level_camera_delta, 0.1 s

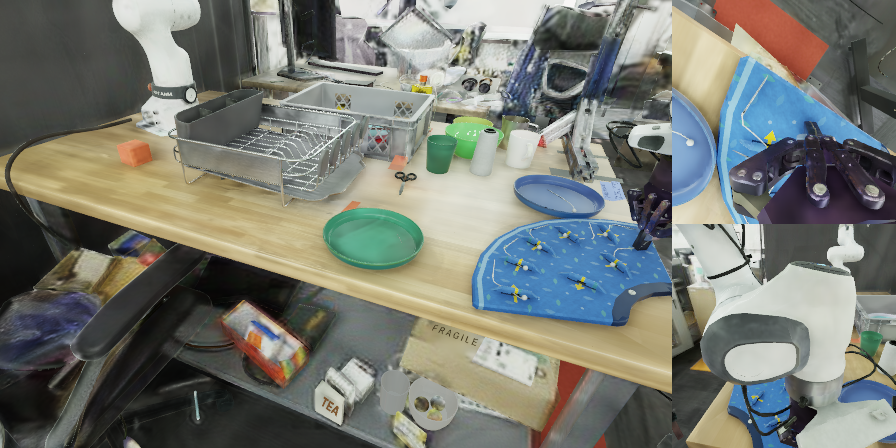R 564 390 560, 0 100 0, 15 0 -99, 1. Camera 414, 1 54 84, 100 -2 0

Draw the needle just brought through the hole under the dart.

R498497499500499500499
